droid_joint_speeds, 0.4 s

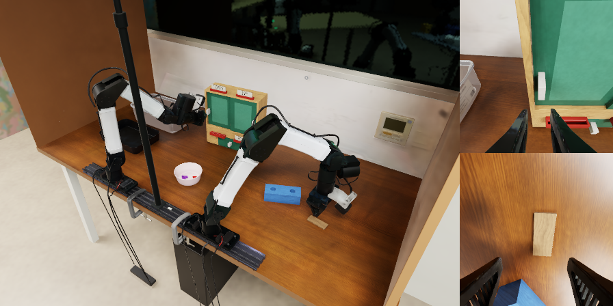R joints -45 119 90 -60 -1 51, 283 -529 67, 3 0 -100, -100 9 -3, 70. L joints -27 92 47 20 -33 -13, 430 121 182, 92 11 -37, 12 -99 -1, 24. Camera -598 -742 901, 67 47 -57, 57 -82 -1

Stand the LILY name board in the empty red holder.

[0.00, 0.01, 0.01, -0.02, 0.00, -0.01, 0.25, 0.00, 0.00, 0.00, 0.00, 0.00, 0.00, 0.74]
